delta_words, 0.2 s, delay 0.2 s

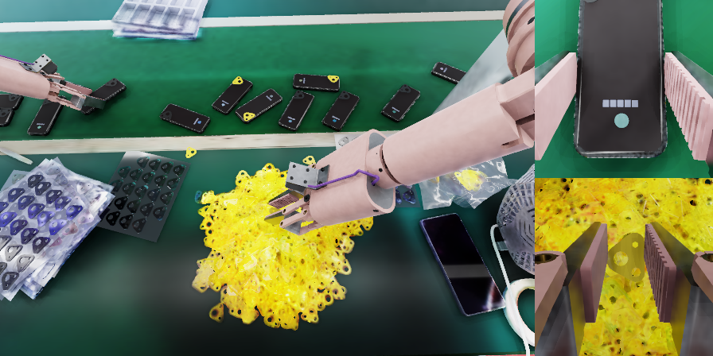R 11 392 136, -52 85 7, 23 7 97, 20. L -407 470 439, 37 83 42, 76 -1 -65, 46. Camera 497, -1 90 44, 100 1 0

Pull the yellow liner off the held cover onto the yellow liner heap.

R down 25 tipaway 0 close 4 L down 5 tipaway 0 close 12
